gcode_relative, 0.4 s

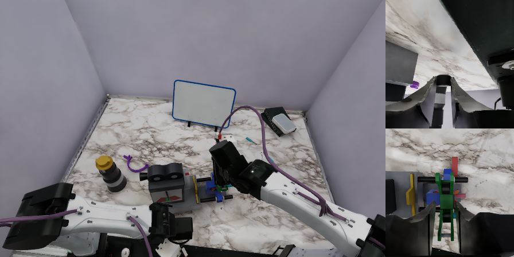R 258 -83 156, 62 17 -77, 27 -96 0, 31. L 90 160 50, 16 19 -97, -84 54 -3, 21. Camera -77 5 810, 63 4 -78, 9 -100 3

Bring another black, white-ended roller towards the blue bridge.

T1 G91 G1 X-6.2 Y-8.8 Z12.8 A1.0 B-0.8 C11.3 S31.3
T2 G91 G1 X-14.9 Y-40.8 Z3.7 A-10.5 B1.4 C5.3 S9.4
